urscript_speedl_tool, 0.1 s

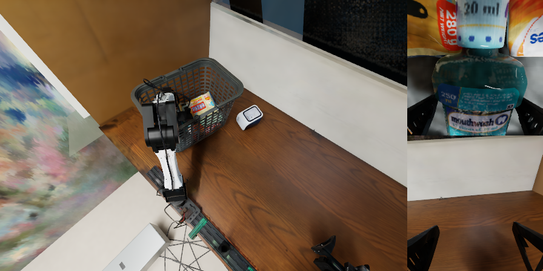R 438 637 -23, 74 8 67, 67 2 -74, 97. L -144 770 517, 3 100 8, 36 6 -93, 96. Camera 819, 0 85 52, 100 0 0

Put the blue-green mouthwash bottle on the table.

speedl(in_tool([0.000, 0.000, 0.000, 0.00, 0.00, 0.00]), a=5) # right
rq_move(0) # right
speedl(in_tool([0.000, 0.000, 0.000, 0.00, 0.00, 0.00]), a=5) # left
rq_move(19) # left
